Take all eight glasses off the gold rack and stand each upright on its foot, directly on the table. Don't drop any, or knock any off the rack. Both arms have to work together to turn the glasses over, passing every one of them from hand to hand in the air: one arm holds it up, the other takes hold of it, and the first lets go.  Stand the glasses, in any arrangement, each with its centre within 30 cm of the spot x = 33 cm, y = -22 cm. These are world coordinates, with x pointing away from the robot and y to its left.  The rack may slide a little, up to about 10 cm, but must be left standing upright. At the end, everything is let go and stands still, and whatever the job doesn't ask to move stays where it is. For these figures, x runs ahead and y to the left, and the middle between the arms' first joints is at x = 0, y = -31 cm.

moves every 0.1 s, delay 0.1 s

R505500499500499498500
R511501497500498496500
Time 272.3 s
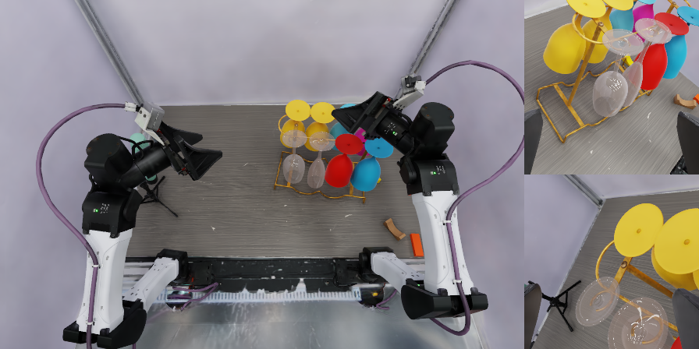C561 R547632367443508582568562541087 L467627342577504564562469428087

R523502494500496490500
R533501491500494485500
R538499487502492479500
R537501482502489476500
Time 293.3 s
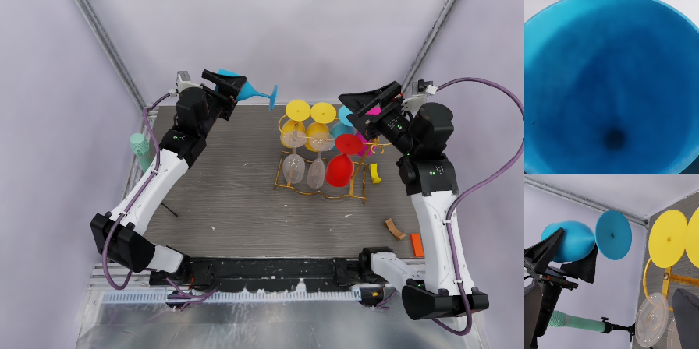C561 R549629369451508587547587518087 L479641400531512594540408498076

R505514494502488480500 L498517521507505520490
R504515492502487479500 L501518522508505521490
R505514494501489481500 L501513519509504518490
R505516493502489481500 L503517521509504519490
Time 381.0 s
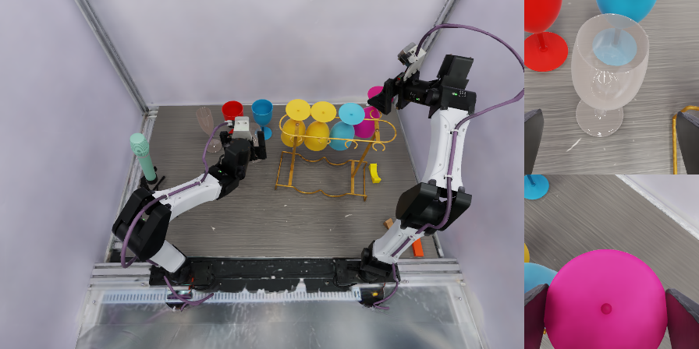C561 R583651406441535572576495565075 L483693392513527595599486490086

R507438531506513524490 L502456480497500469500
R496434523505512527490 L501459480496500469500
R486433514504511528490 L500461481495499469500
R481432509503511529490 L499462481495499469500
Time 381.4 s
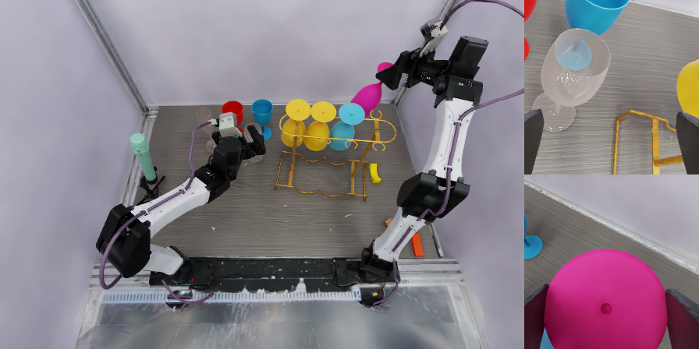C561 R587639416445521581583511554075 L484681387521523595591459490086

R474434504501511529490 L498461482495499469500
R469437501500511530490 L498459482495499468500
R467442495498510530490 L497458482495499468500
R467445489497511530490 L497457482496499468500
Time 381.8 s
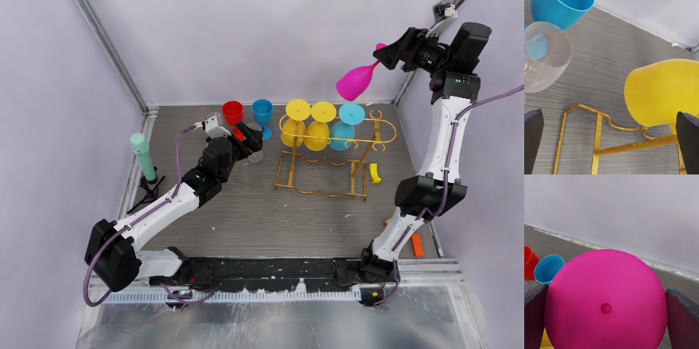C561 R578625418448509585581538546075 L485670380527519595574433493086

R465445479497511529490 L497456482496499468500
R464443470498511529490 L497455482496499468500
R473447470502509521490 L498466487497499477500
R474455466502508521490 L499466487497500477500
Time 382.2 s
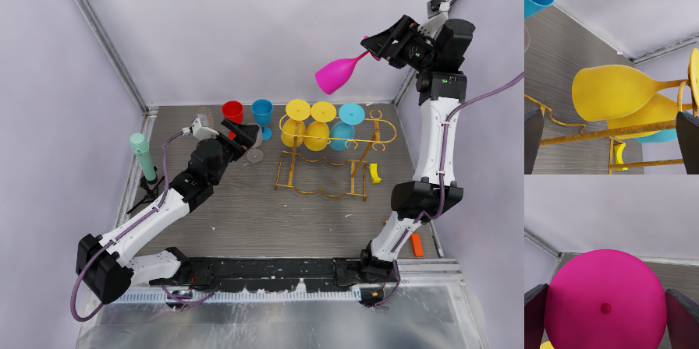C561 R568620416451507587572559536075 L484661376529514595555417495086

R475465467500508521490 L500467485497500477500
R480477474498507518490 L499471487497500480500
R476479470498506519490 L499466485497500479500
R477479467499507519490 L498464485498500478500
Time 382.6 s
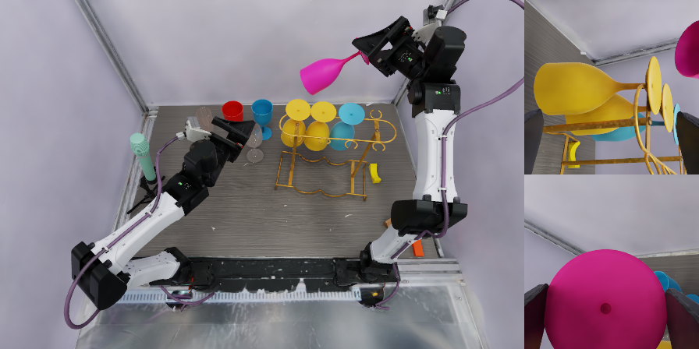C561 R560616408454505588562573529075 L483655373530510595538408498086

R480484467498507518490 L499467486498499480500
R477482463499506518490 L497468486498499479500
R478481463500507519490 L497467486497499479500
R480487464499507519490 L496468487497498479500
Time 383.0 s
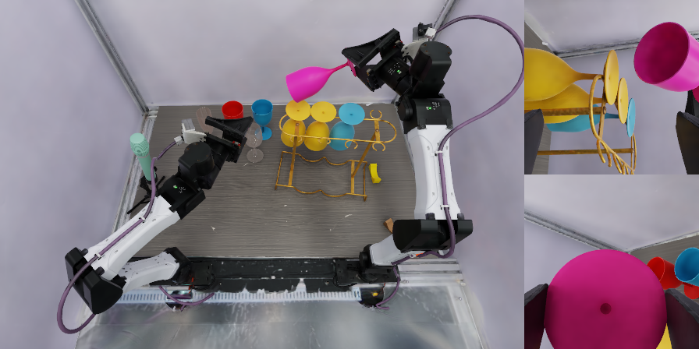C561 R551620398456507589550585518075 L484647369533505594519402499086

R479490464498507519490 L495467487497498480500
R481491465498507519490 L495469487498498481500
R483493466497507519490 L494471489498497482500
R485494468497507519490 L494476491498497485500
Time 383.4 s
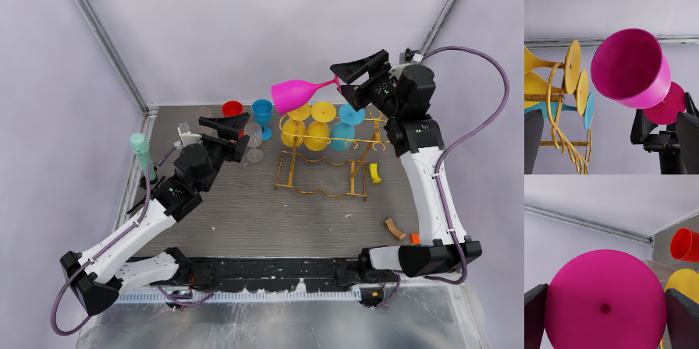C561 R543625389456510589539592510075 L485640366533502594504400500086

R488492472499507518490 L494480493498498488500
R491490477500507516490 L493483495498498491500
R494488482501507514490 L493486496499498493500
R497485486502507512490 L494486496499498495500
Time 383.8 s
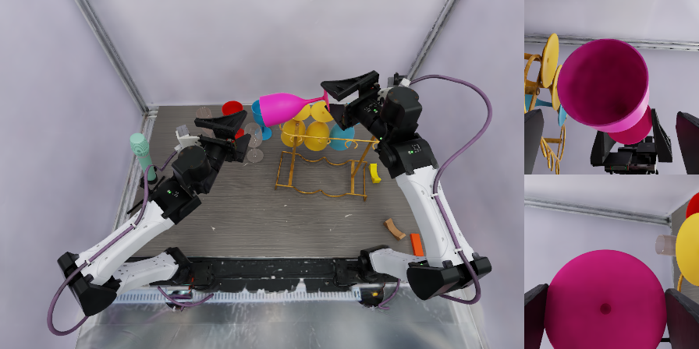C561 R537630380456512589528596501075 L484637365532500595493400502086

R500483490503507510490 L495488496500499496500
R501483491504506509490 L496489497500499497500
R501483492504505508490 L496490497
R501484491504505508490 L496490497
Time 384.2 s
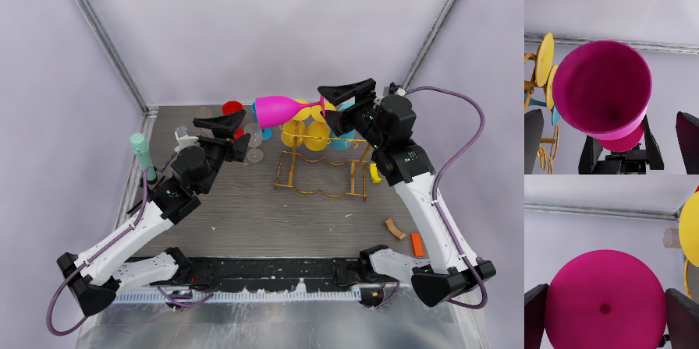C561 R535631377458513590522597497075 L484636364532499595491400502086

R500483490504504508490 L496490497
R500483490504504508490 L496491497
R500482490505504508490 L497494498
R502482493505504507490
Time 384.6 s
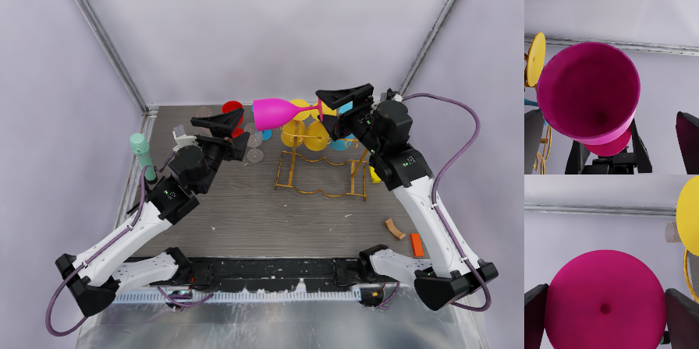C561 R534633375458514590519598494075 L483634364531498595489401501086

R503480495506504506490 L501502501
R505479497506504505490 L501503501
R505479497506504505490 L501502501
R504479496506503504490
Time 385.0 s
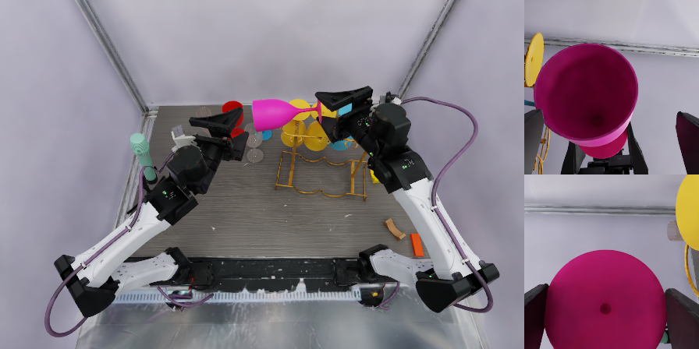C561 R533633374458514590517598493075 L483634363531498595489401502086

R504479496506503504490
R503480496506502504490
R503483497505502503490
R502488498504501502490
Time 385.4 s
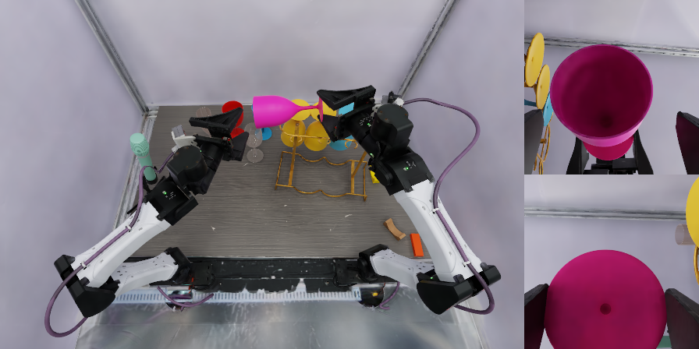C561 R534629374460509591514599497075 L483634363531498595489401502086

R501494500
R500497500
hold
hold
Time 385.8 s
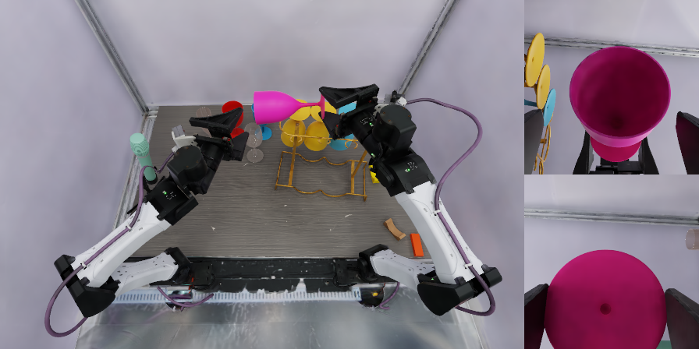C561 R534628374461507592513599498075 L483634363531498595489401502086

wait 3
L504498501500497500500
L508496501500494501500
L522493499500493501500
L531490496501493502500
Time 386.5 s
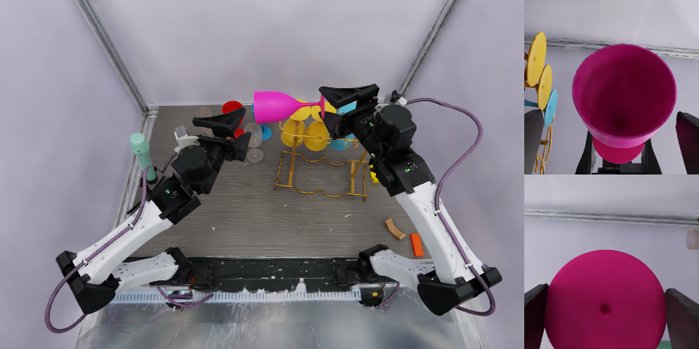C561 R534628373461506592513599499075 L486634363530499595490401503086

L528490497501493502500
R499502501 L528490500502495502500
R499502501 L527490503502496501500
R499502501 L524490504502497501500
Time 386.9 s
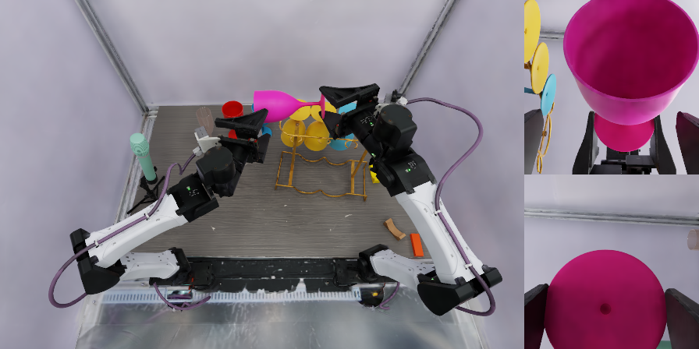C561 R534627373461506592513599499075 L498632361529500596492400503086

R500503501 L522492509501499501500
R500503501 L519495511501501501500
R499503501 L514494514
R499503501 L509497515
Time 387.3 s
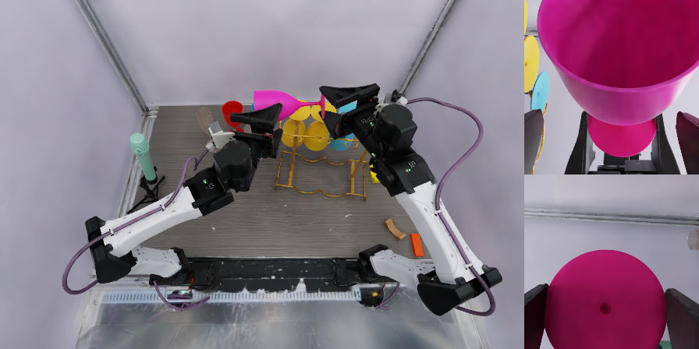C561 R534627373461506592513599499075 L506631364528500596493400502086

R500503501 L505498516
R500502500 L502497514
L501496512
L501496509
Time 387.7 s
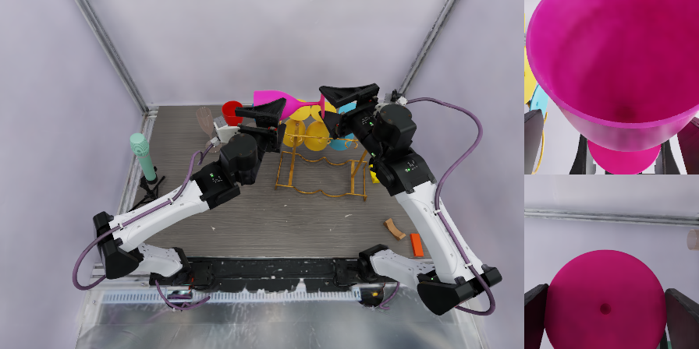C561 R534627374461506592513599499075 L508631368527501596493400503086

L500496509
L499497510
L499497510501500500500
L499498507
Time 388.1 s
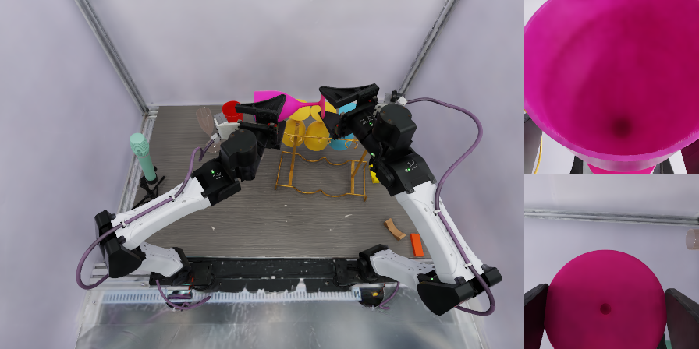C561 R534628374461507592513599498075 L508631371527500596493400502086

L500498504
L500498502
L500498502
L500498502
L500498502
L500498502
L499498502
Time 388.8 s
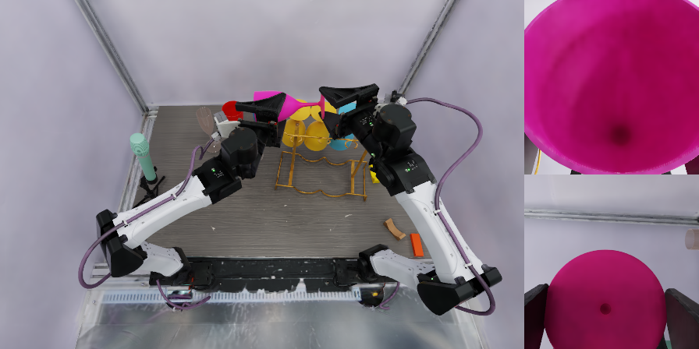C561 R534628374461507592513599498075 L508631372527500596493400502086

L499498501
hold
hold
hold
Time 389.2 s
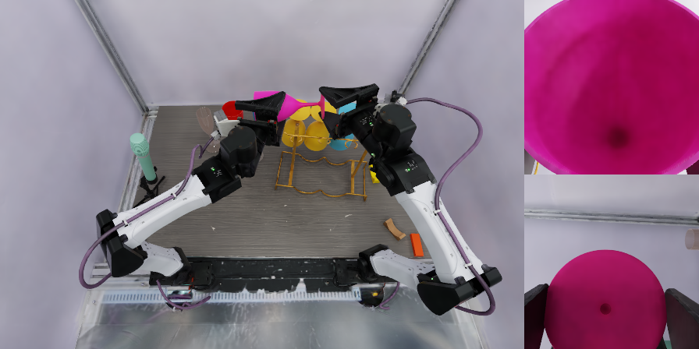C561 R534628374461507592513599498075 L508631372528500596493400502086

hold
L500500500500500500475
L500500500500500500475
L500500500500500500481
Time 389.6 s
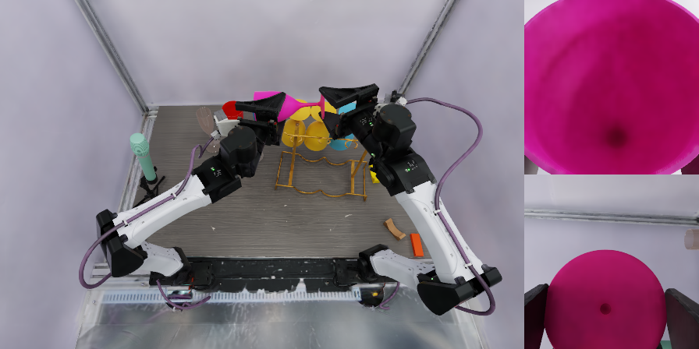C561 R534628374461507592514599498075 L508630372528500596493400502078

L500501500500500501485
L500501500500500501486
L500501500500500501486
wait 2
R500499500500500500514
R500499500500500500513
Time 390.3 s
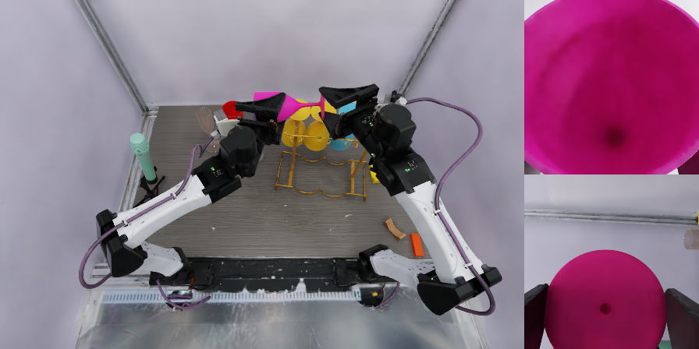C561 R534628374461507592514599498075 L508630372528499596493400501076

R500499500500500500512
hold
hold
hold
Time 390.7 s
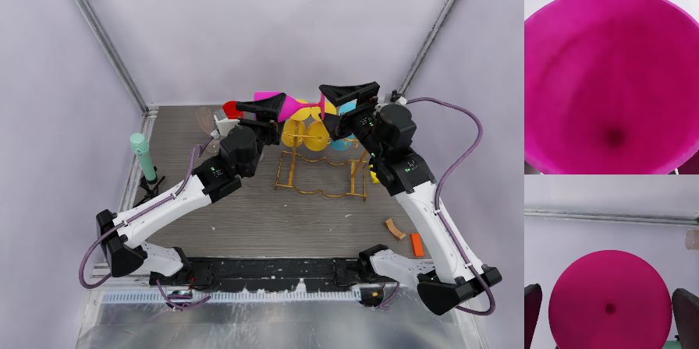C561 R534628374461507592513599498086 L508630372528499596494400501076

hold
R503500499 L496501500
R507499498 L493502500
R515499496500499499500 L480503501499500505490
R522499494501499497500 L468504502499499509490
R523502493503497493500 L456505501499499515490
R518506493504494488500 L450506499499500520490
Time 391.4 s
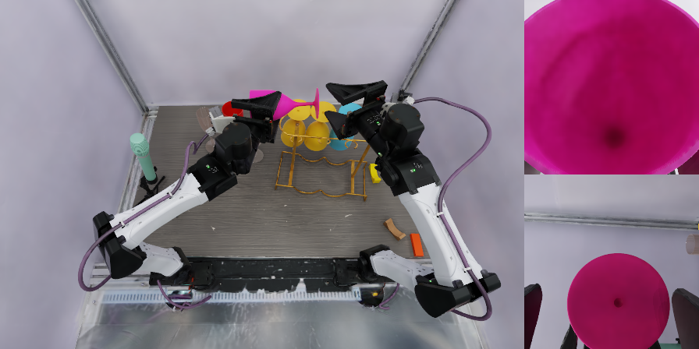C561 R540626374462505592513599500086 L503631375526501596498400502076

R509511495503493487500 L461508497499501519490
R505517499503492483500 L464516498498502523490
R504520500504491479500 L467523500497502525490
R504520501503492481500 L473522500497502522490
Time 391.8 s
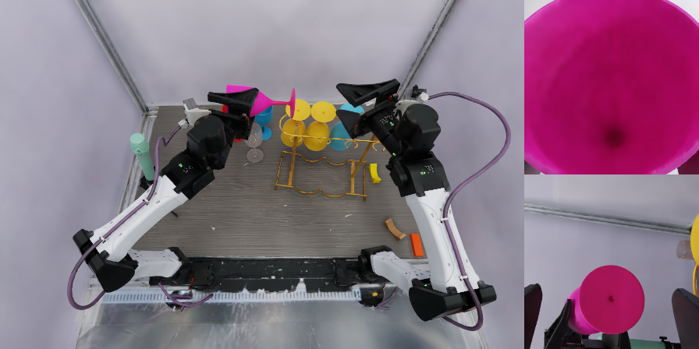C561 R545625372458503591523597508086 L487630376524506597517401502076

R506521503505492478500 L470524500498502524490
R506522504506490476500 L470527499498502525490
R504520504504492480500 L478524498499502520490
R505520504505492479500 L478531500498501522490
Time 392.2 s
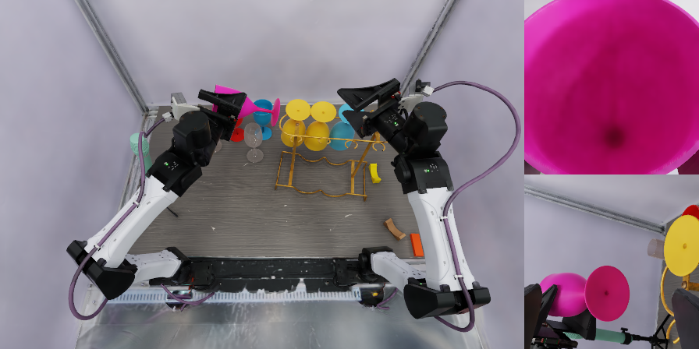C561 R548628373455504589537592515086 L479635378521512597535406504076

R505518502506491478500 L481536501498502524490
R505515502505492482500 L484531502499502520490
R508516503506492480500 L483535503499501522490
R507517503506491479500 L485536503500501522490
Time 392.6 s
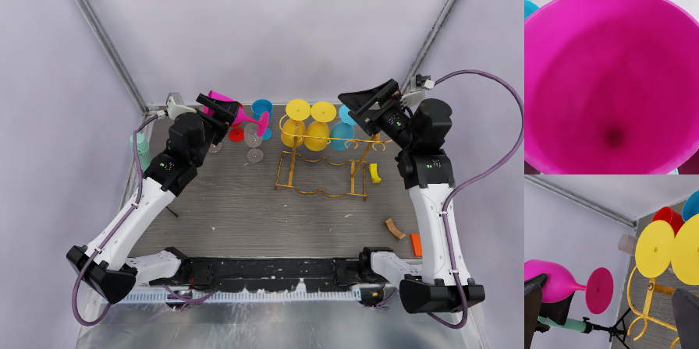C561 R550630373450506587550583523086 L473644380519519596553415506076

R506516503505492481500 L487530502501501519490
R507516503505492480500 L485532504502500520490
R507517502506492479500 L485530506503500520490
R507516502505493482500 L487525505504500517490
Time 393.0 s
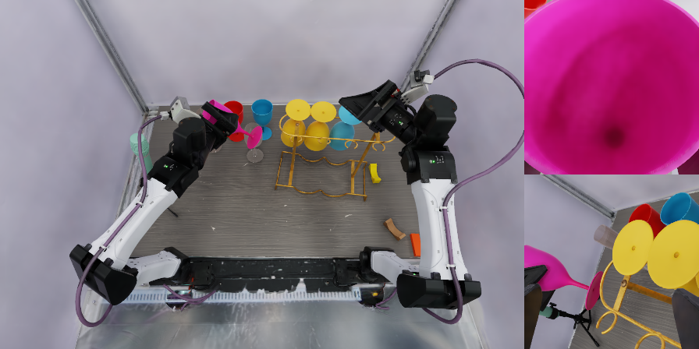C561 R552632374446508584561572532086 L469656381516526595569428508076

R508518503505493481500 L486528507504500519490
R509518503505492480500 L486529508505499520490
R508517503505493481500 L488526508505499518490
R509517503505492481500 L487531510505499519490
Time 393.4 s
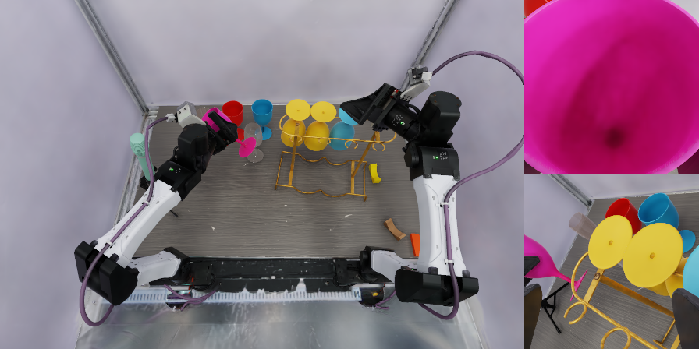C561 R555634375443511582570559541086 L466667382513529595581442507076

R509519502505492480500 L486532513505498520490
R509518502505493482500 L486531513505497518490
R510518502505493481500 L487535514504496520490
R510519502505492480500 L487535515505497521490
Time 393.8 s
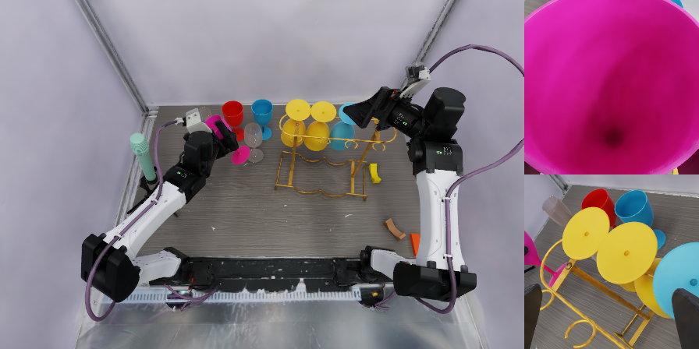C561 R557636376441514580576543548086 L463678384509531595591458505076

R509518502504492482500 L487530514506496519490
R509519503504492481500 L488533515506497520490
R509520502504492481500 L488532516506496520490
R509519501504492482500 L489527516507497518490
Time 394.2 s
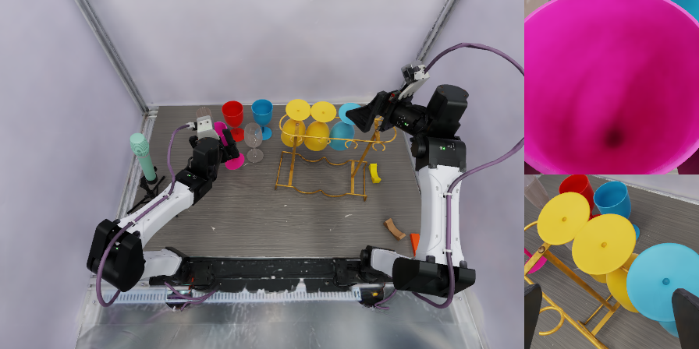C561 R560638377440518578579527555086 L461690388503532595597477505076

R510519501505492481500 L490530517506497516490
R511520501505492481500 L491529517506497514490
R509518501504492483500 L492524515507496511490
R509518501503493484500 L492522513506496508490
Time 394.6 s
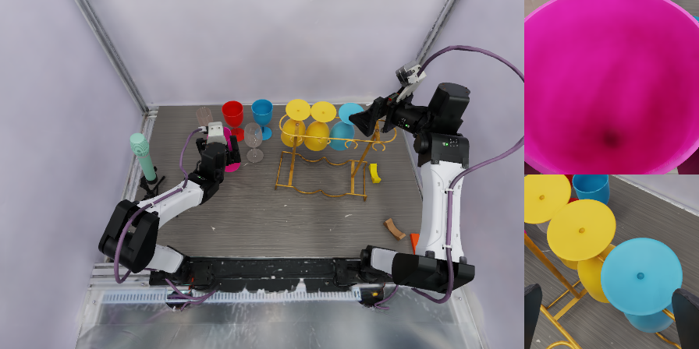C561 R563641378439523576579508561086 L460702392499532595600494503076

R507517500502493486500 L491517511507496505490
R506516500502494487500 L492512510507496502490
R505515499501494489500 L492511508506496501490
R504514499500495492500 L493510506505497500490
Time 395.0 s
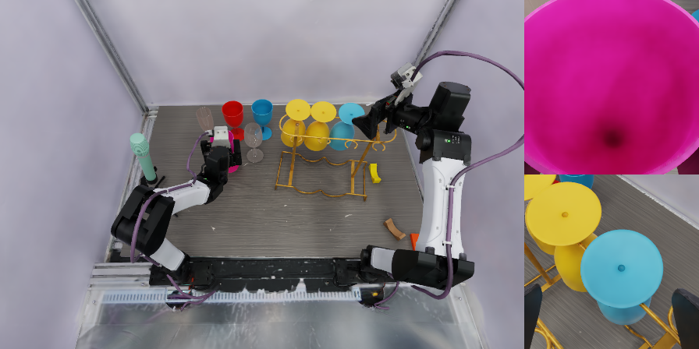C561 R565643378439527575576493565086 L459710396496530595600500504076

R504513499499496494500 L494507504504497500490
R503512499498497496500 L493507502504497500490
R502511499497497497500 L494508501503497500490
R501511499497497497500 L494509500503498499490
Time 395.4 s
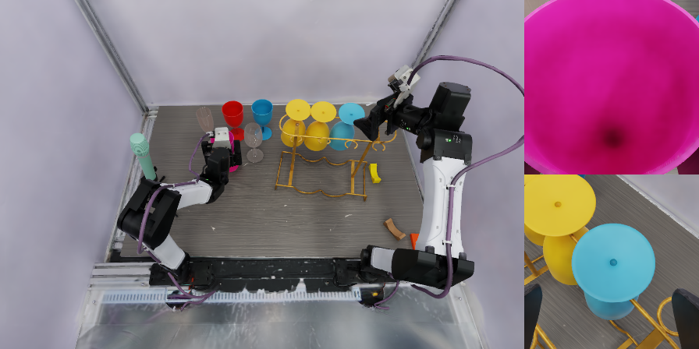C561 R566643378439528574574487566086 L459713398496528596600500504076

R501511499497497498500 L494509499502497499490
R501511499496497499500 L494508498502498499490
R500511499496498500500 L496505497502498499490
R500510499496498500500 L496503497502498499490
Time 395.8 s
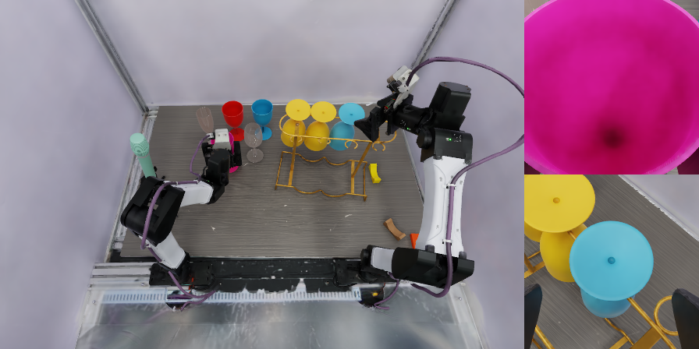C561 R567645379439530573573486567086 L459715398495528596600500505076

R499506498 L496502497
R499503498 L496502497
L496503497
L496503497
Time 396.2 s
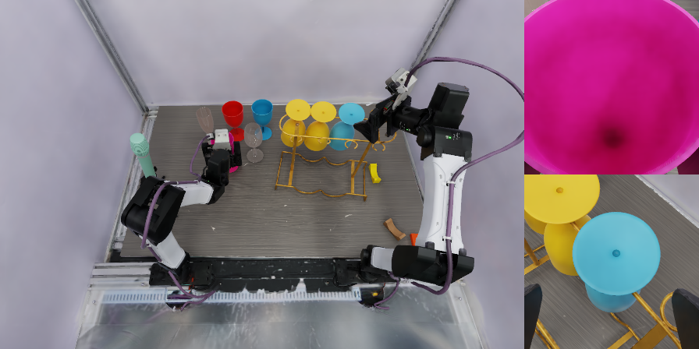C561 R566646378438532572572487568086 L459715398495527596600500505076

L496503497
L496501498
L497499499
L499498500
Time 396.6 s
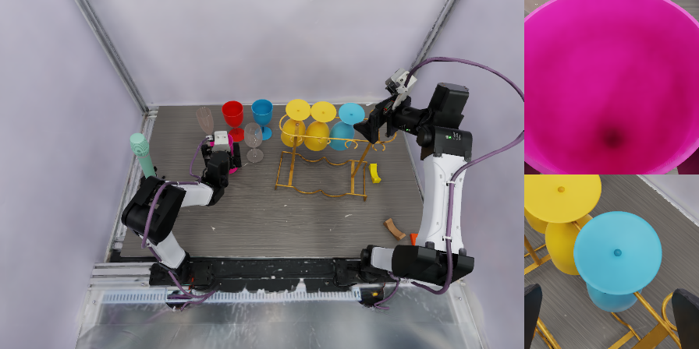C561 R566646378438532571572488568086 L458716398495527596600500506076

hold
hold
hold
hold
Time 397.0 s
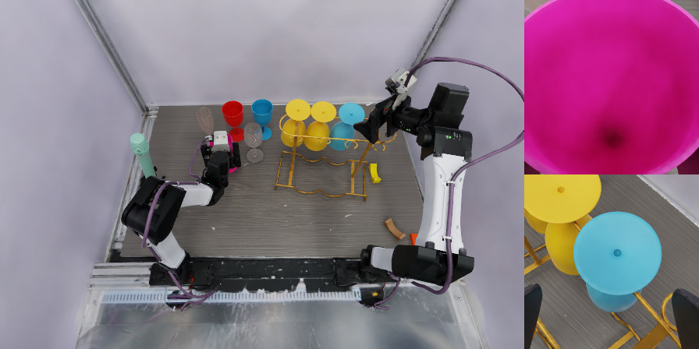C561 R566646378438532572572487568086 L458715398494526596600500507076

hold
R500501506501501500500 L501501500
R499503511501502500500 L501502500
R495509520500502499500 L501503500
R492516526 L501504500
R492517523498502500500 L501504500
R493519521497503500500 L500504500
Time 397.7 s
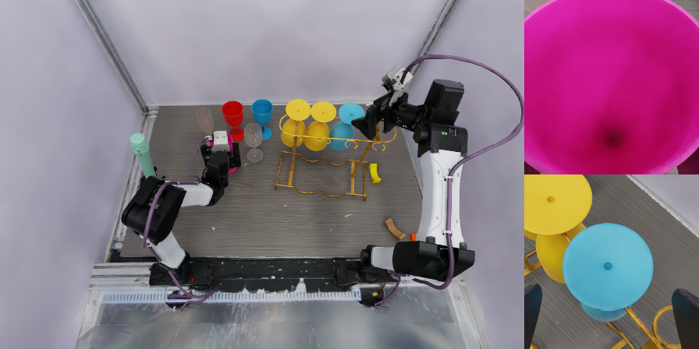C561 R564648384437531572571486569086 L458716398494526596600500507076

R494518517497503500500 L500504500
R492518515497503500500 L500503500
R492519513497502501500 L500503500500500500514
R493519511497502501500 L500502500500500500512
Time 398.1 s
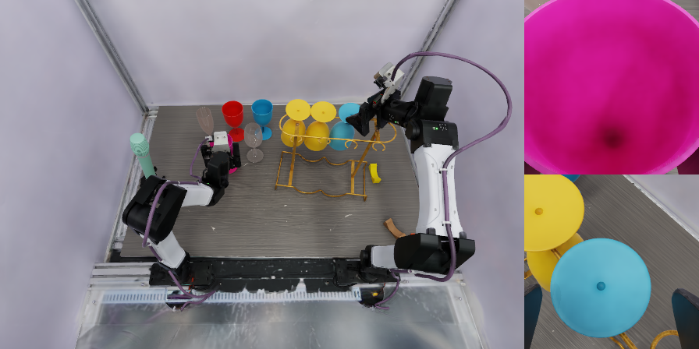C561 R563650387438532572572486568086 L458716398494526596600500507076

R494517510497502501500 L501500500500500500510
R494516509497502501500
R495514507497502500500 L500502499
R495516505497502500500 L500502499
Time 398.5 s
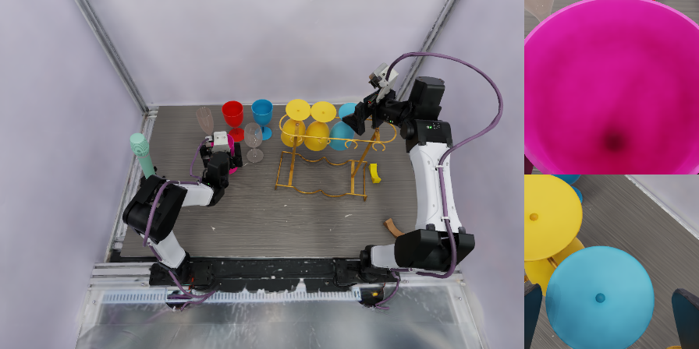C561 R561652389438532571572486568086 L458716398494525597600499507086

R495517505496501500500 L500502499
R495516504496501501500 L500502499
R496515503497501501500 L500502499
R497513502497502501500 L500502499
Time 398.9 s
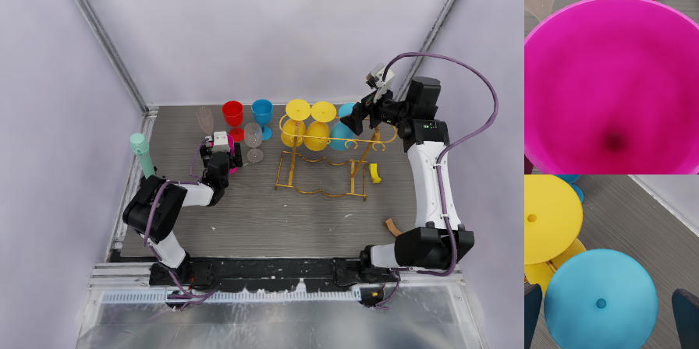C561 R560653390438533571571487569086 L458716398494525597600499507086

R497511501497501501500 L500502499
R497509501 L500502499
R497508501
R498508501
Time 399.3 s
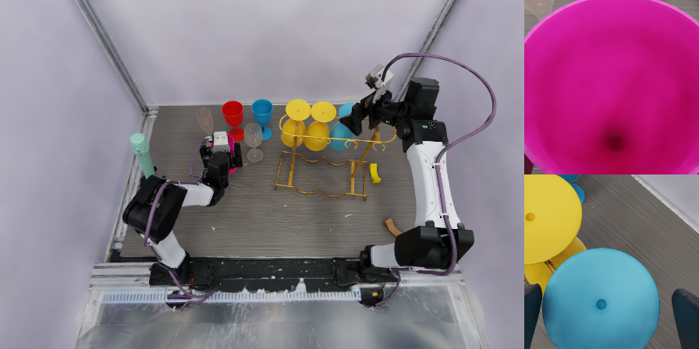C561 R560655390437533571572488569086 L458716398493526596600500507086

R499507500
R500503500
hold
hold
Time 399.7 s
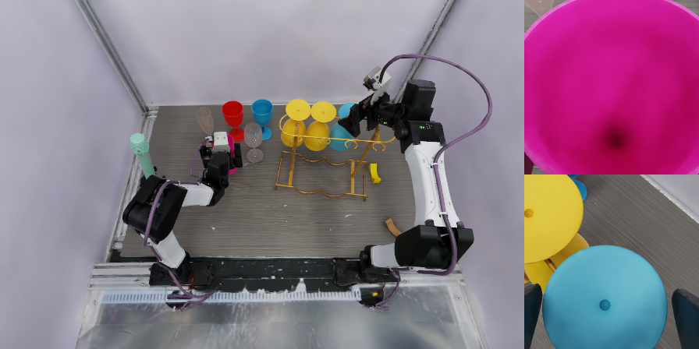C561 R560657390438534571572490568086 L458717398493526596600500507086

hold
R500499500501500499495
R500499500501500499495
hold
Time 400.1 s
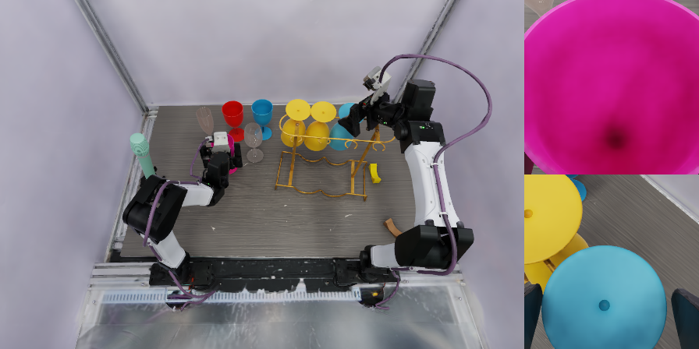C561 R560657391438534571572490568084 L458717398493526596600500507086

hold
hold
hold
R500499499501500500480
R500499499500500500480
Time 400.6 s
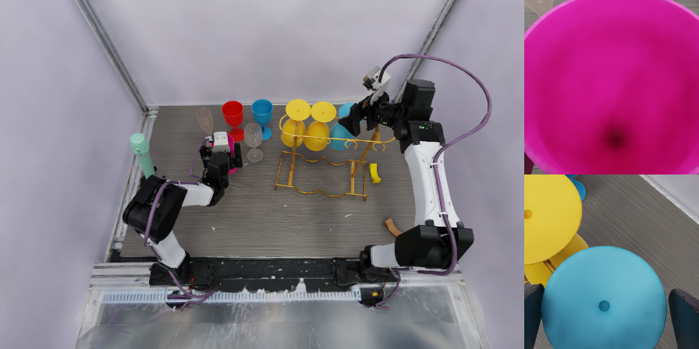C561 R560657391438534571572489568080 L458717398493526596600500507086

R500499499500500500485
R500499499500500500488
R500499499500500500488
R500499499500500500488
R500498498 L501501497
R500497498499500500490 L501502494
R500492499 L502503484
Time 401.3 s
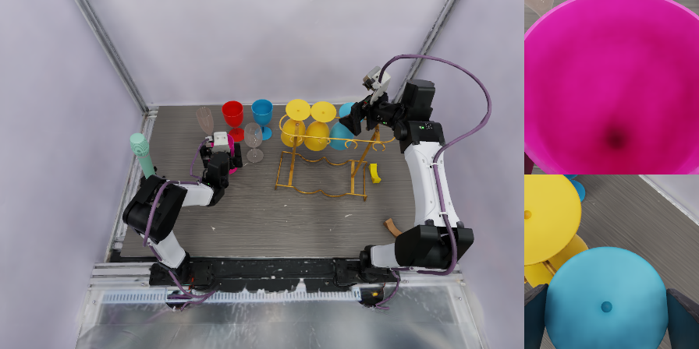C561 R560657391438534571572489568075 L457717398493526596600500507087

R500487501 L503504476
R500485507 L504492468
R500486514501500500490 L504474468504500498500
R500493520 L502455474506499496500
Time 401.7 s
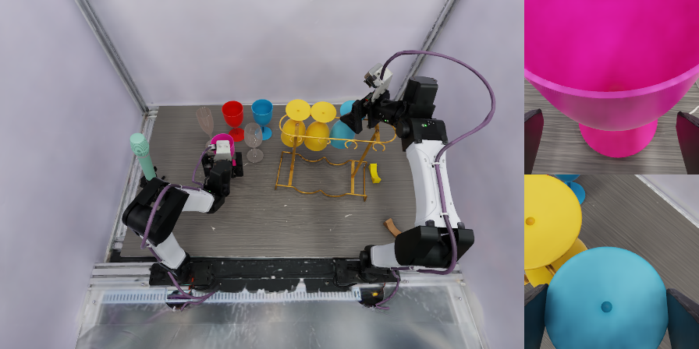C561 R560653391439534571573489568075 L458721390493530595600503506087

R500498523 L500449478504498496500
R501497521 L498462482
R503491526500500502490 L499467483498499496500
R506487531501501503490 L501465485498499493500
